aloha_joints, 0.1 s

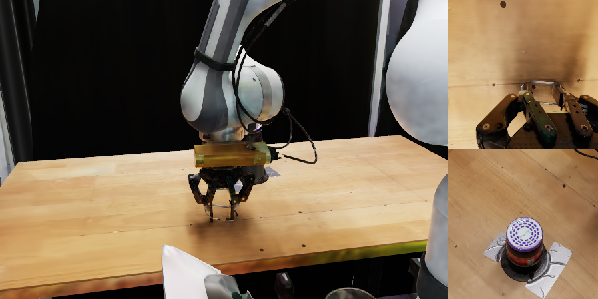R joints 17 25 6 -136 -7 162 28, 455 205 12, 0 0 -100, 1 100 0, 35. Camera -320 298 435, 93 -12 -34, -13 -99 -1
[0.291, 0.429, 0.109, -2.367, -0.119, 2.829, 0.496, 0.42]

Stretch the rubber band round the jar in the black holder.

[0.303, 0.414, 0.100, -2.359, -0.127, 2.802, 0.508, 0.70]
